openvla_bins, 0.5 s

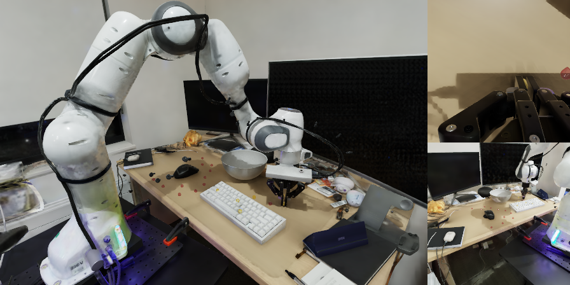R 261 220 806, 4 94 34, -94 -8 34, 9. Camera 503, -4 -94 -34

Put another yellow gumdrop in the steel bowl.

116 86 130 128 128 128 1
